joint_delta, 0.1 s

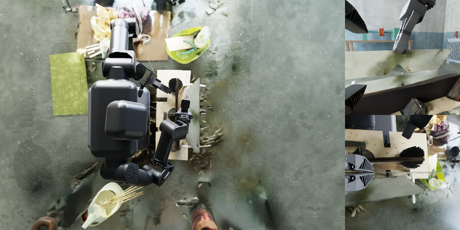R joints -31 -18 68 -112 20 76 56, 323 62 193, 4 38 -92, 100 -8 1, 2. L joints 0 61 -81 -109 -46 38 45, 251 160 182, 85 -49 -19, -16 10 -98, 94. Camera 213 11 1996, 2 1 -100, 100 1 2

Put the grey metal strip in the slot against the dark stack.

R512474511468495496490498 L513556494462509489494500
